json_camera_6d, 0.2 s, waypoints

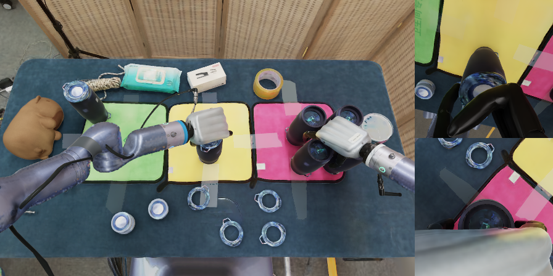R 311 38 738, -20 50 85, -64 -72 27, 86, tips -11 81 134, -19 151 142, -27 81 91, -40 84 74, -56 80 64. L 5 -1 746, 4 47 88, 94 -31 12, 74, tips 20 82 132, 34 142 144, 34 79 85, 49 83 74, 61 81 59. Camera 865, 0 -35 -94
{"right": {"position": [0.311, 0.038, 0.738], "rotation": [-0.741, 0.489, -0.461, -0.641, -0.718, 0.270], "gripper": 0.086, "thumb": [-0.011, 0.081, 0.134], "index": [-0.019, 0.151, 0.142], "middle": [-0.027, 0.081, 0.091], "ring": [-0.040, 0.084, 0.074], "little": [-0.056, 0.080, 0.064]}, "left": {"position": [0.005, -0.001, 0.746], "rotation": [-0.330, -0.827, 0.456, 0.943, -0.310, 0.122], "gripper": 0.074, "thumb": [0.020, 0.082, 0.132], "index": [0.034, 0.142, 0.144], "middle": [0.034, 0.079, 0.085], "ring": [0.049, 0.083, 0.074], "little": [0.061, 0.081, 0.059]}}

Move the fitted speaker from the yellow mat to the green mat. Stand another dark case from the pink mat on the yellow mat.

{"right": {"position": [0.311, 0.037, 0.738], "rotation": [-0.741, 0.489, -0.461, -0.642, -0.718, 0.269], "gripper": 0.061, "thumb": [-0.010, 0.085, 0.130], "index": [-0.020, 0.146, 0.143], "middle": [-0.027, 0.081, 0.091], "ring": [-0.040, 0.084, 0.074], "little": [-0.056, 0.080, 0.064]}, "left": {"position": [0.005, -0.001, 0.746], "rotation": [-0.332, -0.826, 0.455, 0.942, -0.311, 0.123], "gripper": 0.054, "thumb": [0.020, 0.082, 0.132], "index": [0.034, 0.142, 0.144], "middle": [0.034, 0.079, 0.085], "ring": [0.049, 0.083, 0.074], "little": [0.061, 0.081, 0.059]}}
